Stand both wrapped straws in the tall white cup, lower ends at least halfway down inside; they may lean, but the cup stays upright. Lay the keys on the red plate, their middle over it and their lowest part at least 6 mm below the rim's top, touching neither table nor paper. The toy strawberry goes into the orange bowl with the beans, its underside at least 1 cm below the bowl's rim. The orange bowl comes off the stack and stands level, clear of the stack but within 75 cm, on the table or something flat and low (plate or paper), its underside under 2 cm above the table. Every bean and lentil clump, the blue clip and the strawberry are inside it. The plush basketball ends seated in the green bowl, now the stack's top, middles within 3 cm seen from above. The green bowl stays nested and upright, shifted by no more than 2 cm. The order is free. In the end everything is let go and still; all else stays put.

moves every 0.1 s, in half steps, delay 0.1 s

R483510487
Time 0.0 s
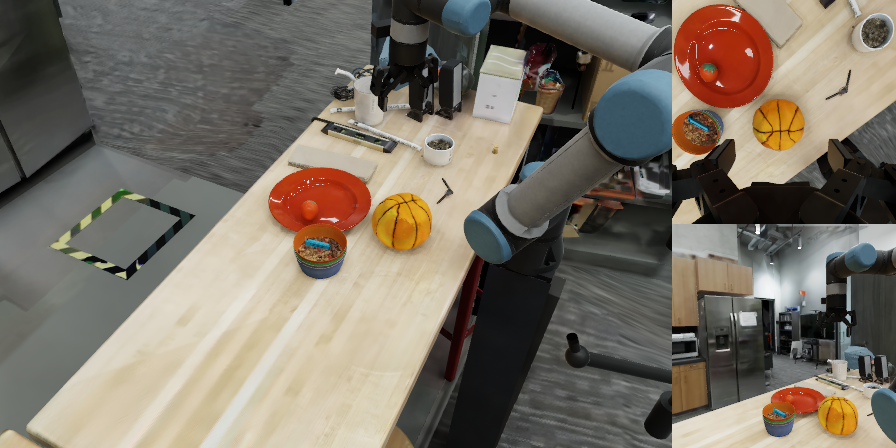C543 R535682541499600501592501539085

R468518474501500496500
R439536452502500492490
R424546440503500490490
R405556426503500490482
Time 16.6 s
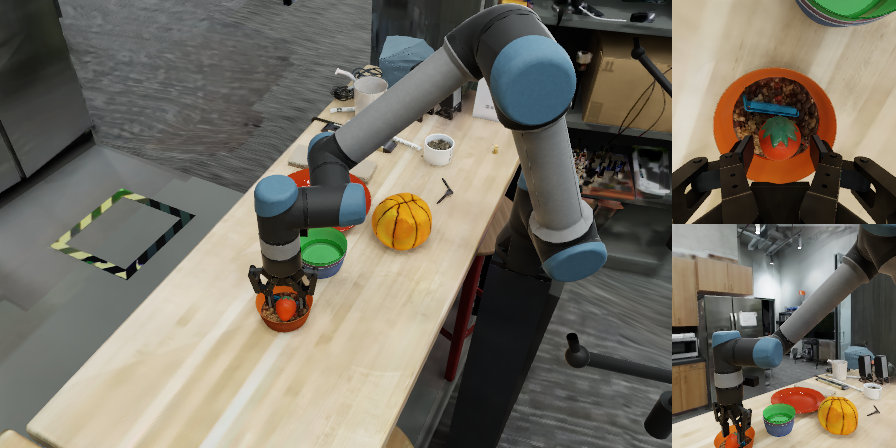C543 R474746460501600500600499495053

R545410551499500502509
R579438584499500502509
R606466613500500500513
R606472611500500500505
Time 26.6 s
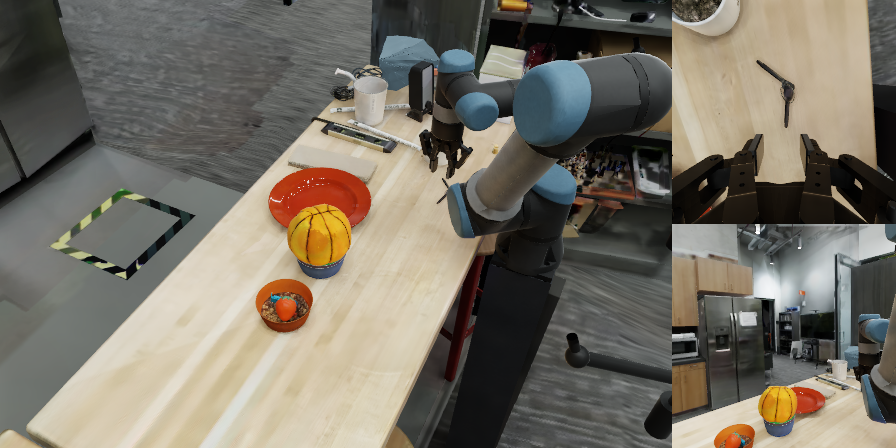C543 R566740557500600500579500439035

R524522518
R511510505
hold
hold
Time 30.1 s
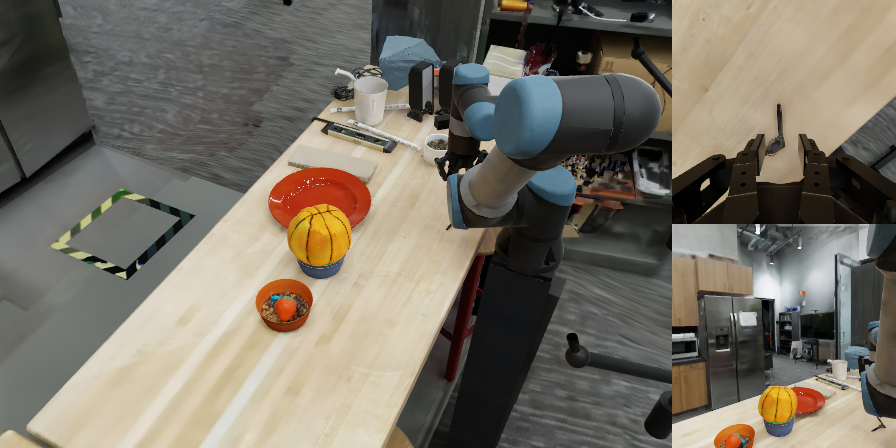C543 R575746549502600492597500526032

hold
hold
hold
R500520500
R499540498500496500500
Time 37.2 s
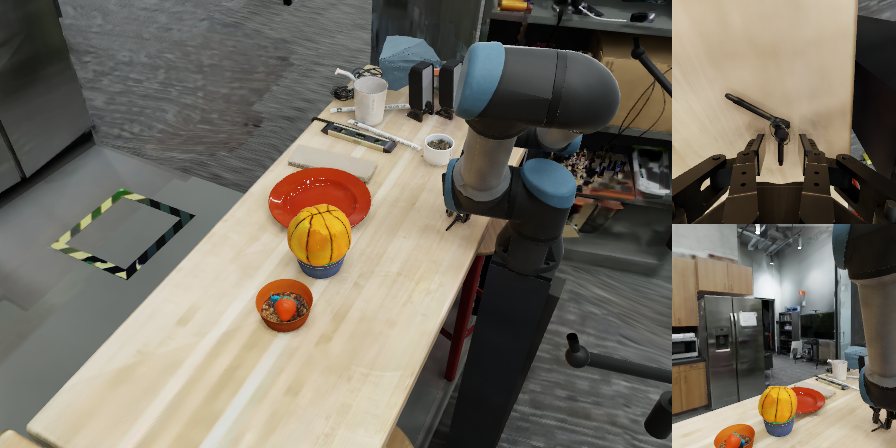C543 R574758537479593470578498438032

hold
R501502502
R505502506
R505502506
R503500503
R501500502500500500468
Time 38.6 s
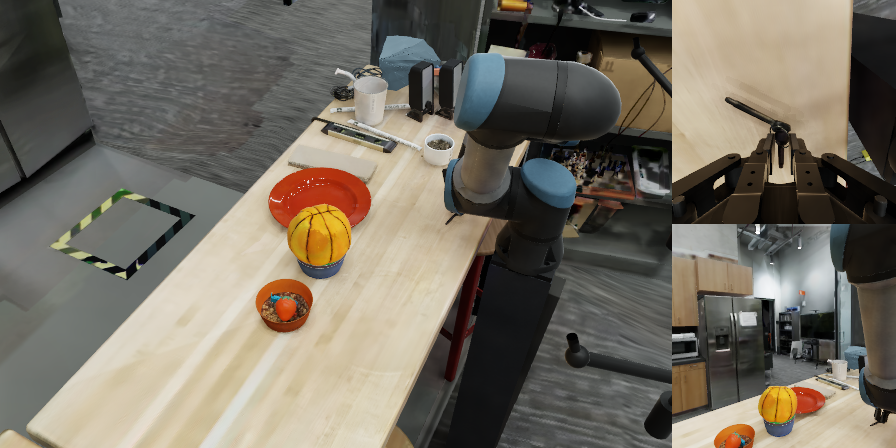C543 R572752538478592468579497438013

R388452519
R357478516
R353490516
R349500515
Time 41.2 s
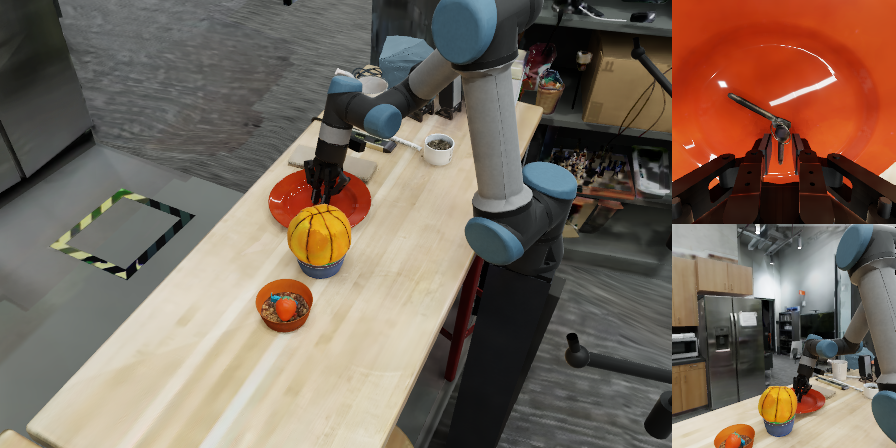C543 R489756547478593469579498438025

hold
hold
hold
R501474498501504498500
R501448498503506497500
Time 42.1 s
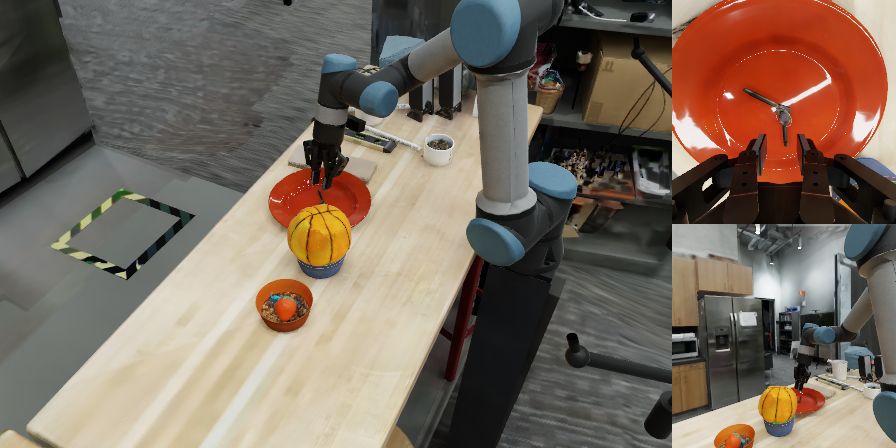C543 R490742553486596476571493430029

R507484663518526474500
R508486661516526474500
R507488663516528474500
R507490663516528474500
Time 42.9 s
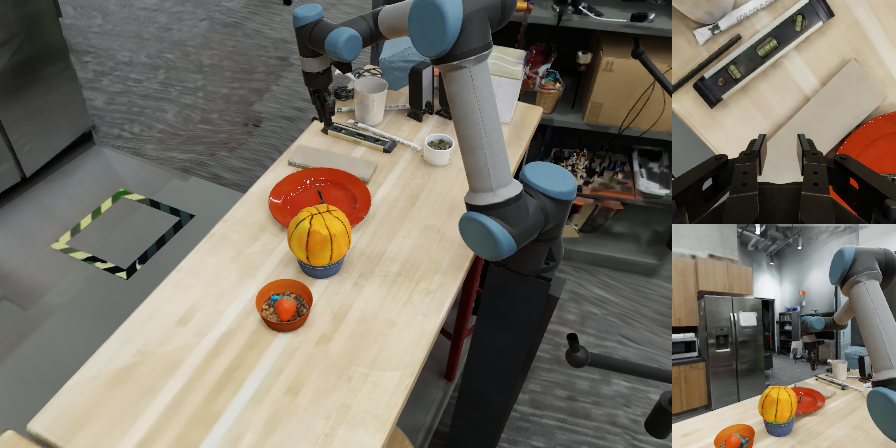C543 R492736611515599496541491409029

R507494663516528474500
R507500663516528474500
R508520647516526475500
R508534632513524477500
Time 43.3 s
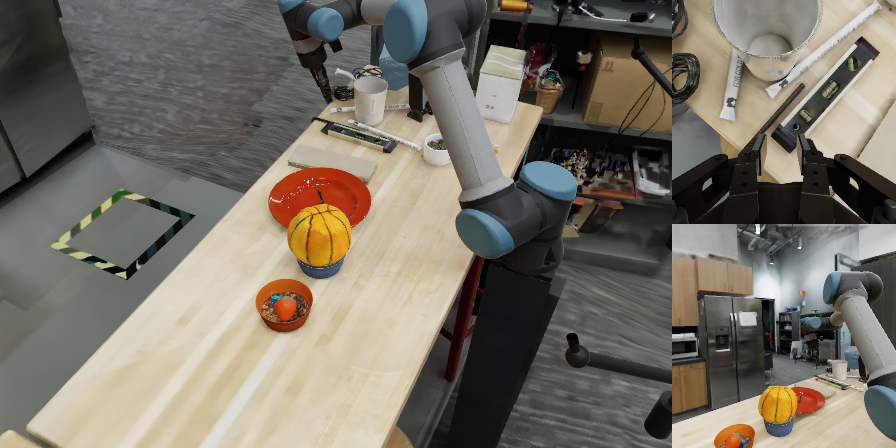C543 R493736640531595503523495403029

R507540596510518482500
R505534573508514486500
R505520533504506493500
R502508515
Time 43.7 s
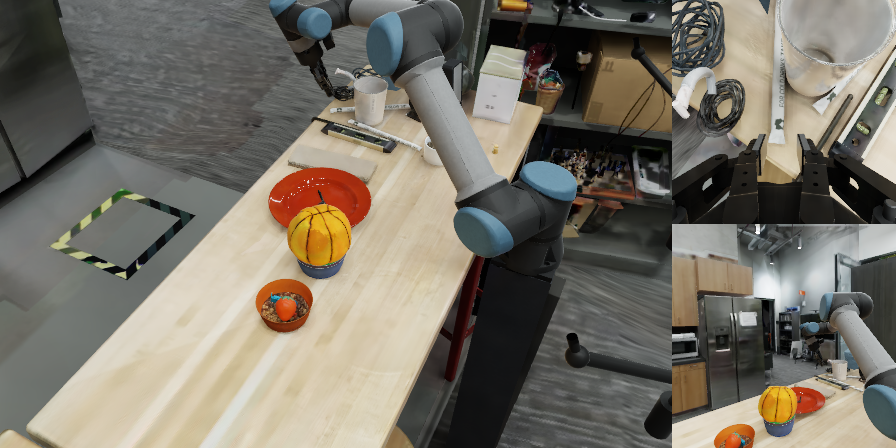C543 R494742657541591505512499401029

hold
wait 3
R512518502
R522538503500496500500
R531558501500494500500
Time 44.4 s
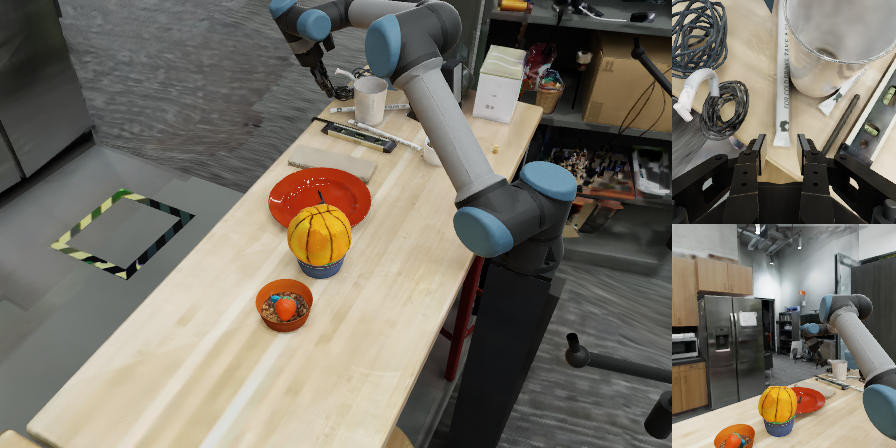C543 R496745658542591505512499401029

R533560502500492500500
R529548502
R520532502
R512520502
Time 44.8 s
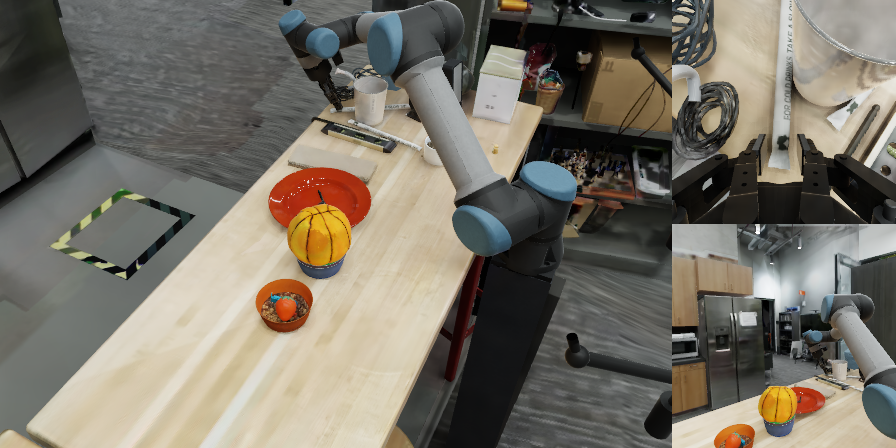C543 R501755658542591506515499401029

R510520501
R508512500
R504506499
R502502499
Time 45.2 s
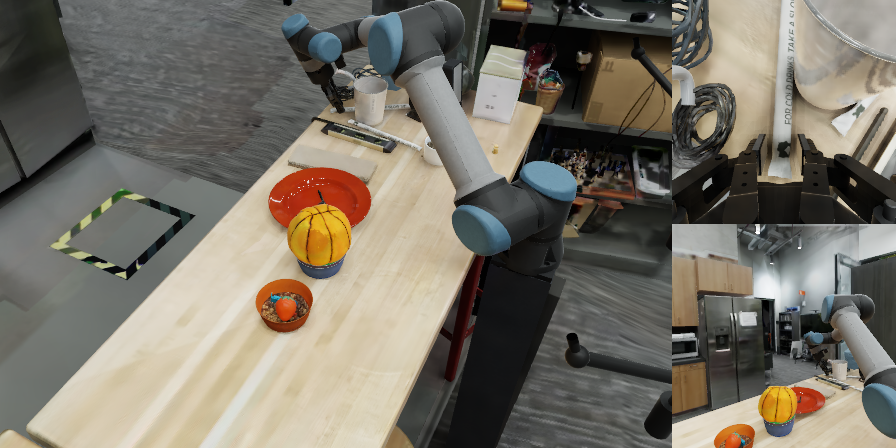C543 R502757658542591506515499401029

hold
hold
R502502501500498500471
R502500501500498500471
R502500501500498500471
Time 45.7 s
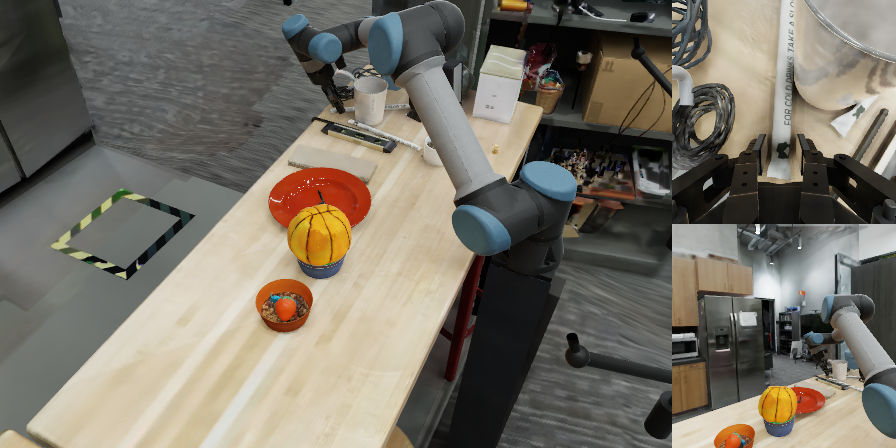C543 R502758658542591506516499401021

R500498500500500500486
R485476500499500510488
R468456501499500518488
R449424501497500532488
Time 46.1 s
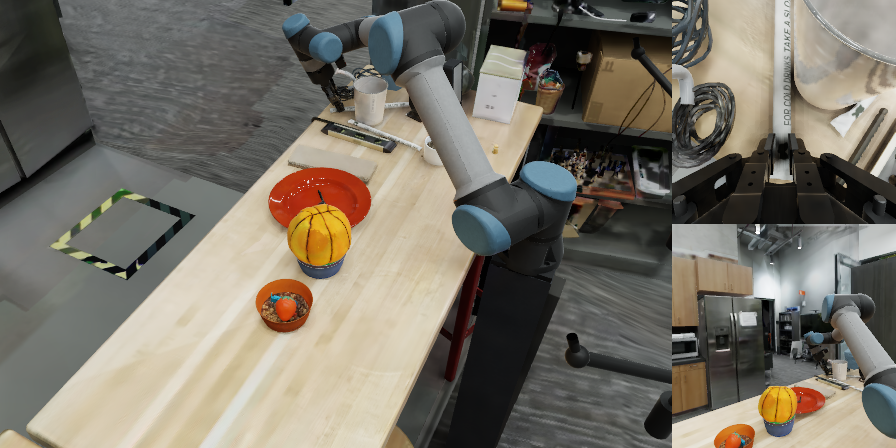C543 R501756658539592506516499401012

R439410502494500540490
R432384498491500550490
R426374495493500552490
R428358489490500560490
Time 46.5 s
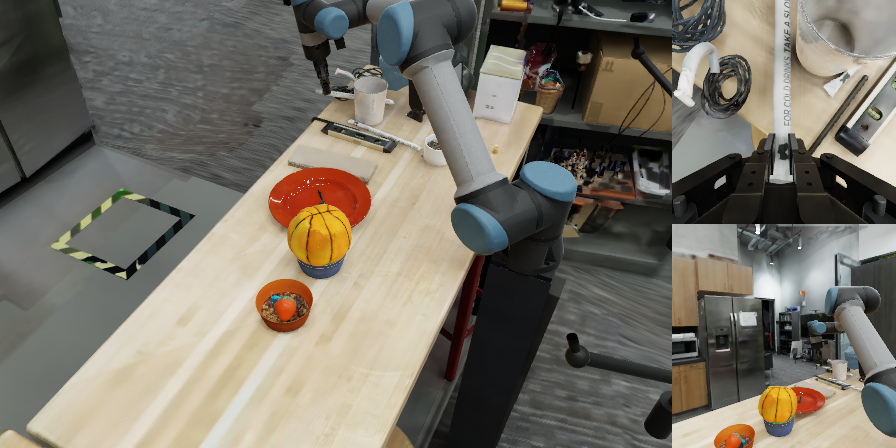C543 R490740658514599502516499401012

R429352487491500564490
R446340486489500570490
R462338487491502570490
R500336494496512563490
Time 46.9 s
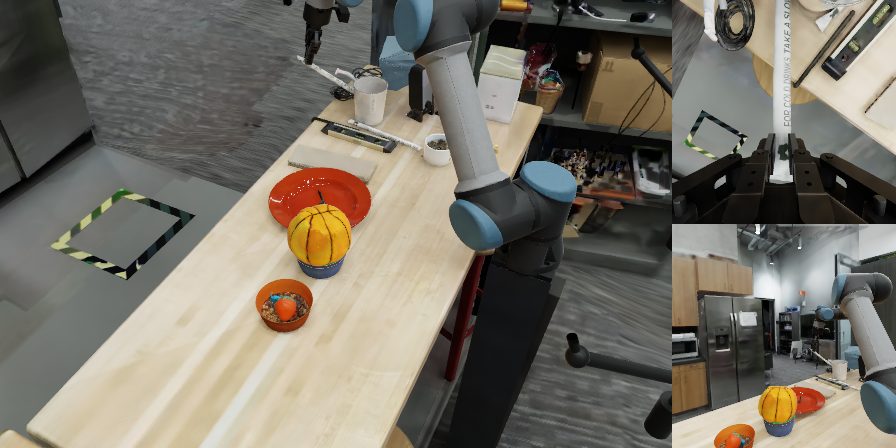C543 R479713655474596495516499401012

R525340501498524556490
R556348502498530549490
R569354500498530549490
R592394500502538536490
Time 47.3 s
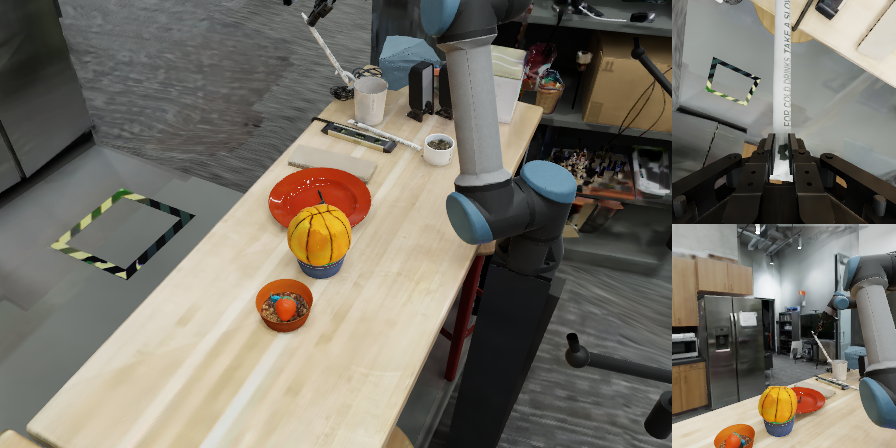C543 R484685655441581500501500400012

R604430500501548523490
R594472501501542511490
R575486500502532507490
R537498501501514502490
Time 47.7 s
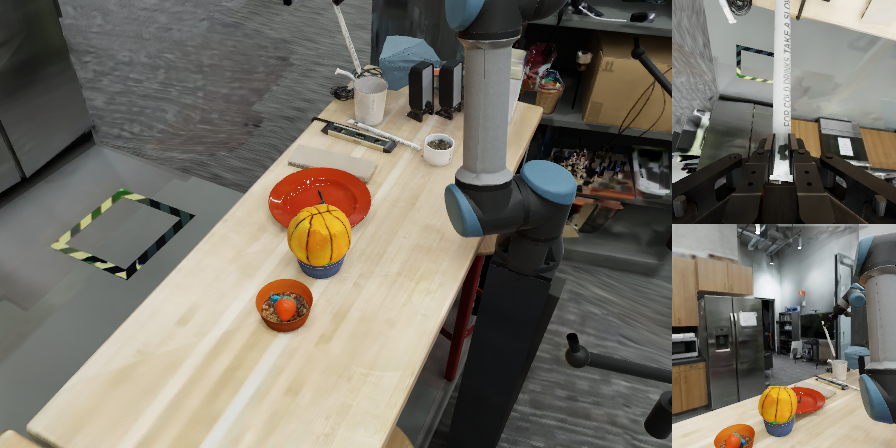C543 R501673655432571517475500403012

R515498498500506500490
hold
hold
hold
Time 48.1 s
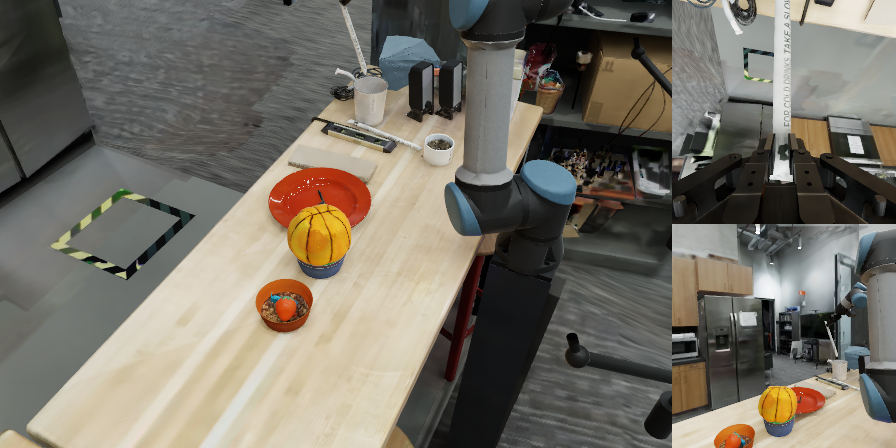C543 R505673655433571520471500404012

hold
R504520499
R511544497
R523580494
R527600494
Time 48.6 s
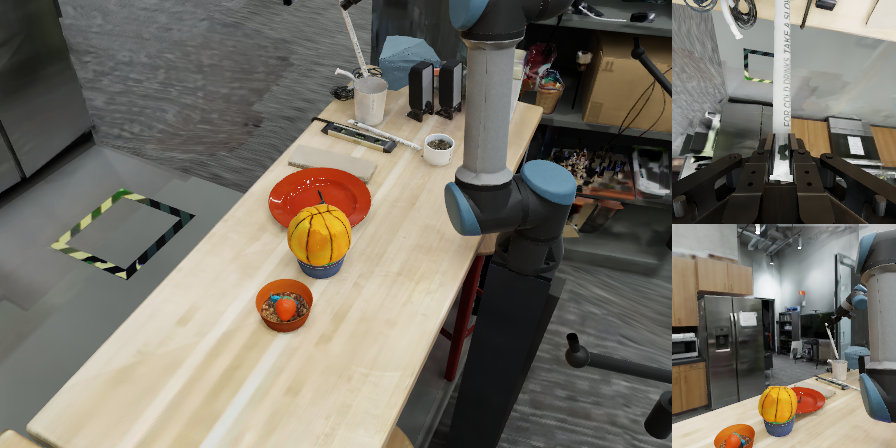C543 R506678655433571520471500404012

R530606492
R527602494
R521580494
R514564496
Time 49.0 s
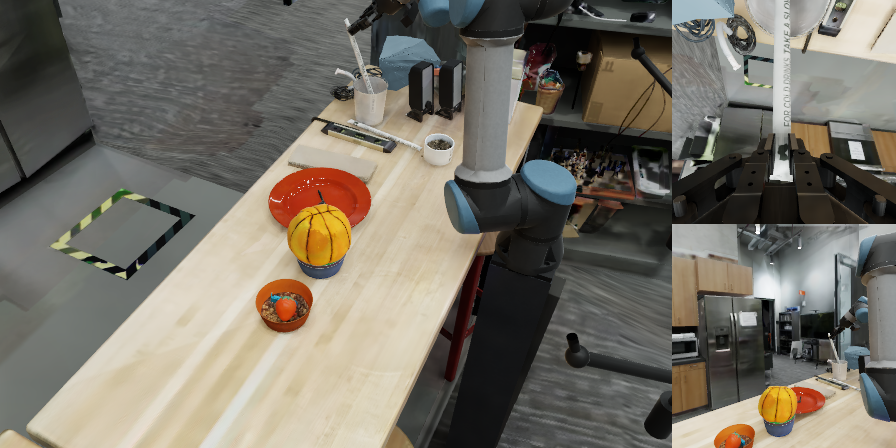C543 R511695654433571520471500404012

R507548498
R507546498
R504530499499500502518
R502516499499500502518
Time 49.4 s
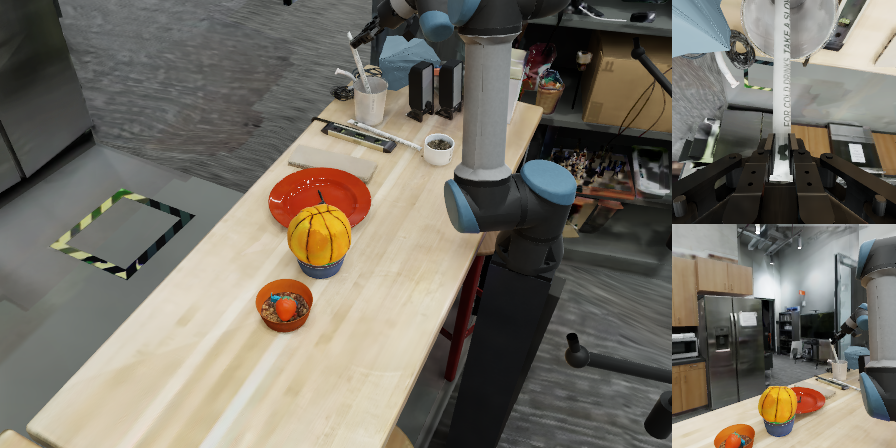C543 R512703653433571520471500404012

R501506498500500500518
R501506498500500500510
R501506498
hold
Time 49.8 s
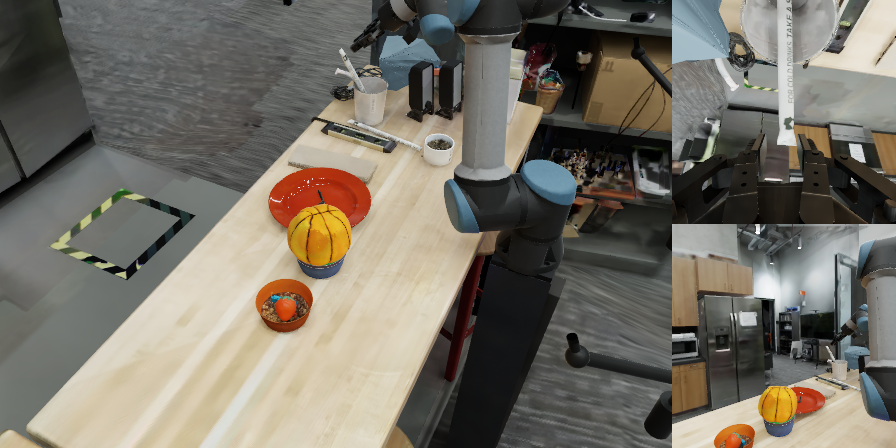C543 R512704653432571520471500404030

hold
hold
hold
hold
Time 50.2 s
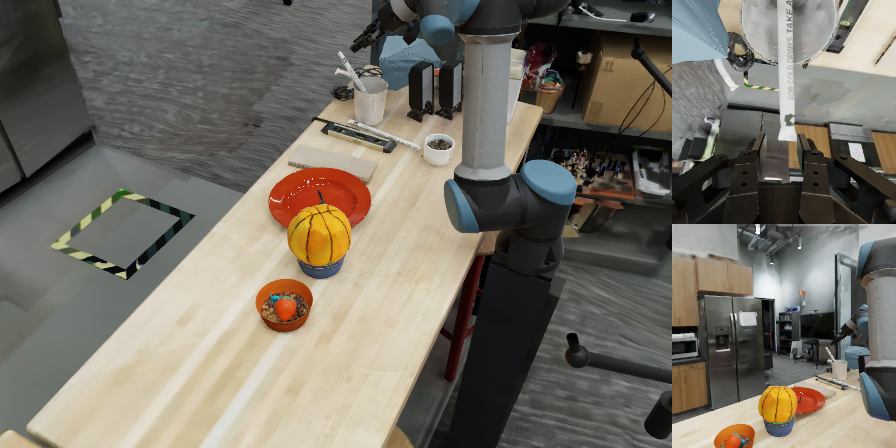C543 R512704653432570520471500404030

R518484495
R534466489
R559470463496504493500
R568484439493508488500
R584510408491514481500
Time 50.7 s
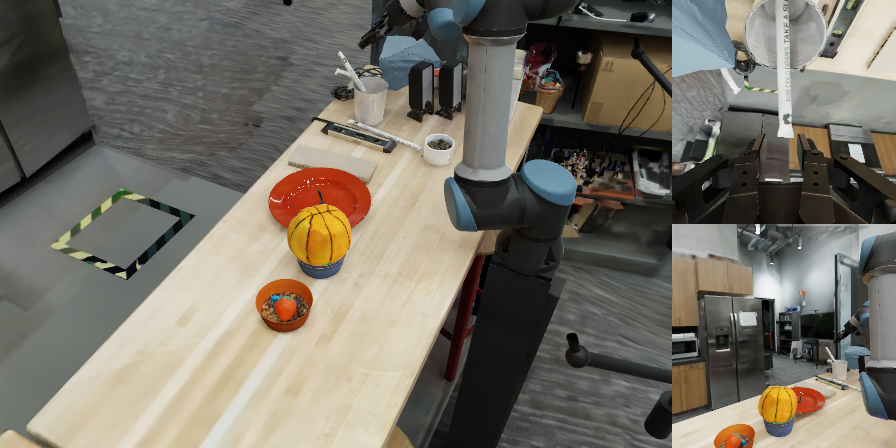C543 R519701649434572520470499405030

R590522394490516476500
R597536385489518474500
R597538385487520473500
R592554396487520473500
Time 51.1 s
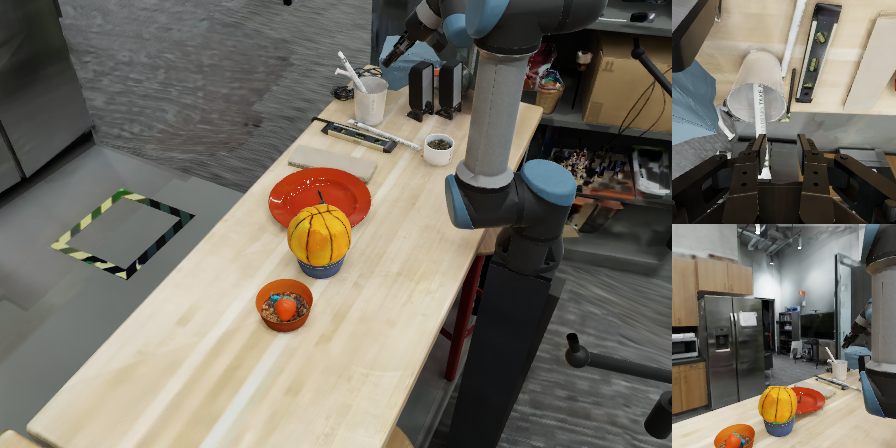C543 R536706630448583521460498408030

R587566405487520473500
R576590429489518474500
R567604445489516476500
R545614470491514481500
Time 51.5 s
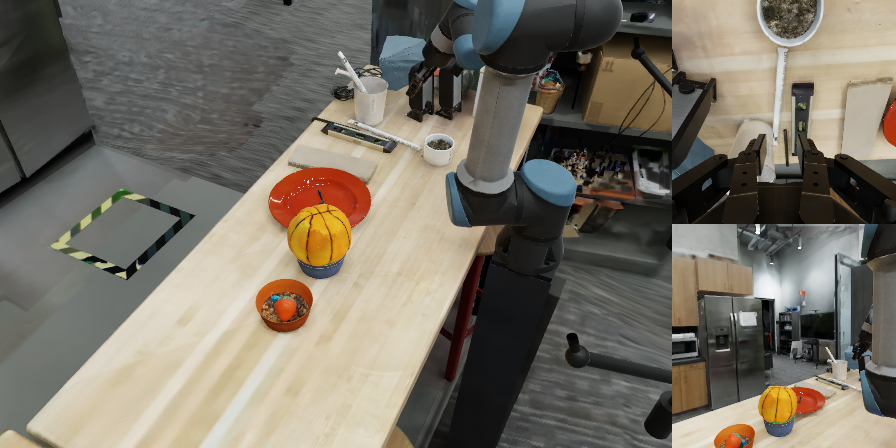C543 R551720614465592519449499414030

R531614480492510485500
R511592493496506493500
R500570500
R495534503
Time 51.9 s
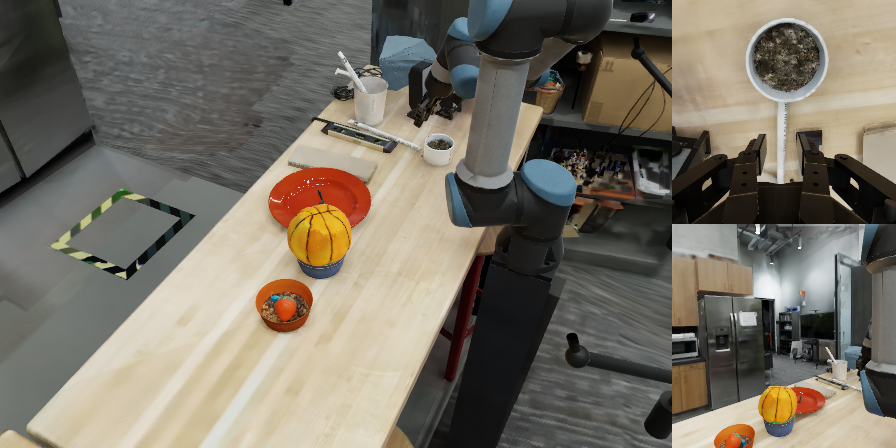C543 R556739611474595517444500417030

R498514501
hold
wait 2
R493520504
R487542509500502500500
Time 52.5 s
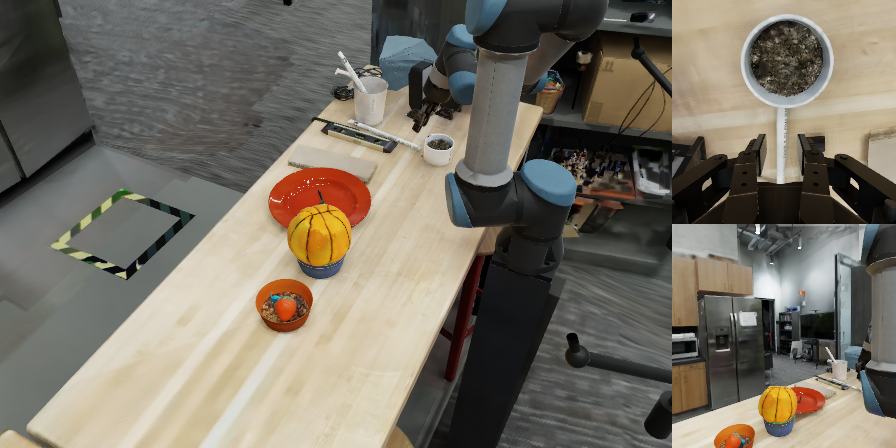C543 R556742611474595517444500417030

R482562511500504500500
R481568513
R484556510
R489542507500502500500
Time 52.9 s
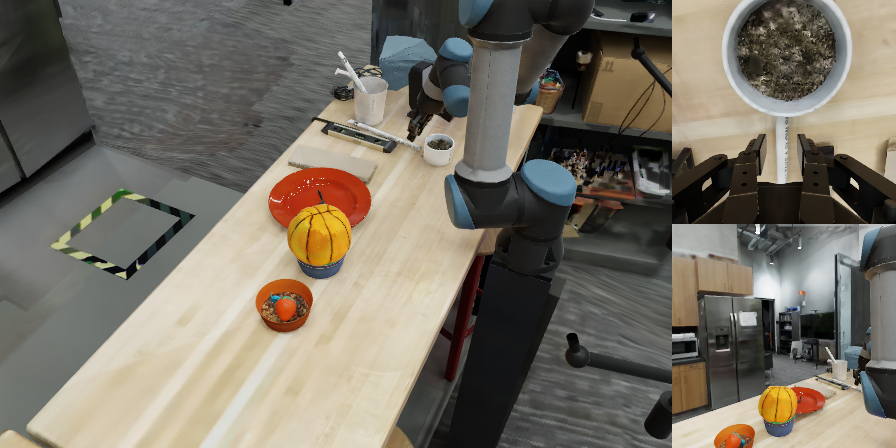C543 R553753613474595517443500418030

R493524504
R494520505
R497512503
R499506502
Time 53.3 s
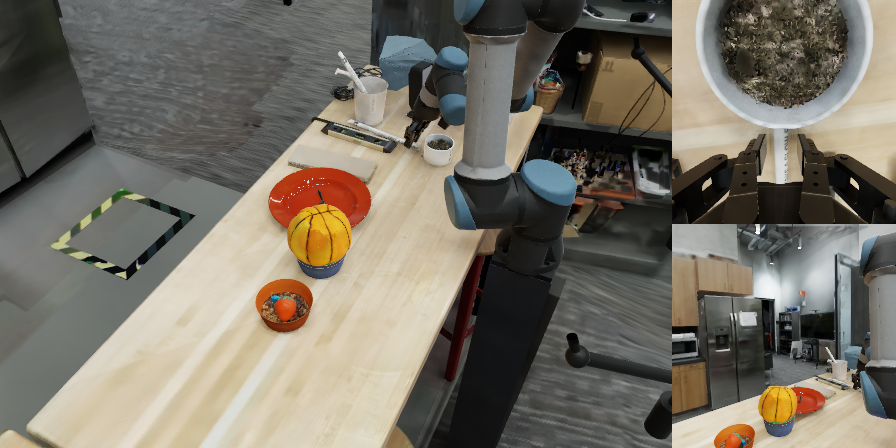C543 R551758614474595518442500418030

hold
hold
hold
R499500502500500500470
R499500502500500500470
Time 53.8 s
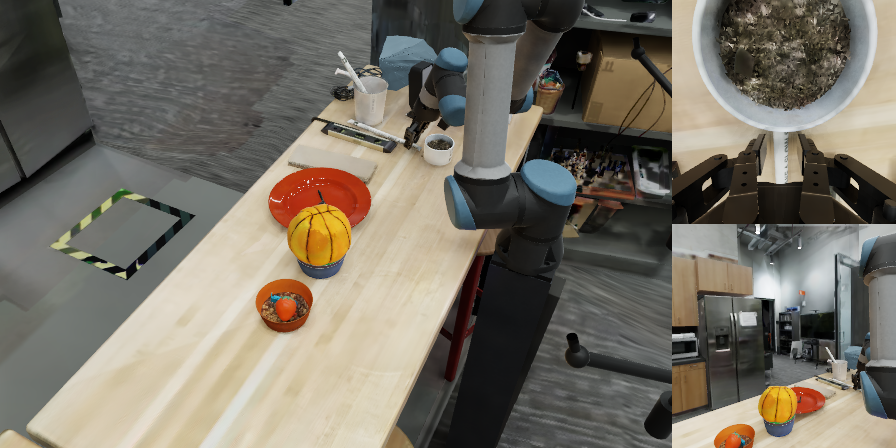C543 R551758614475595518442500418029

R500500500500500500471
R500500500500500500485
R499478502496500493492
R497458503491498487492
